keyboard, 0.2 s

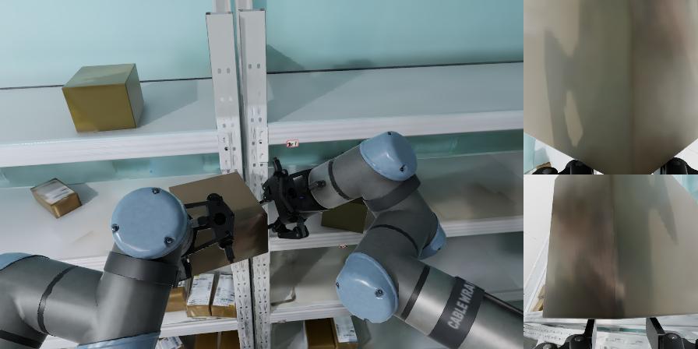R -5 462 542, -62 68 38, -29 -65 70, 48. L -168 465 469, -15 75 64, 29 66 -70, 47. Camera 696, -1 55 83, 100 2 0

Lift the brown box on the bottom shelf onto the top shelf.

R> d8 r9 s1 e1 x1 L> d7 r9 w2 e1 x1
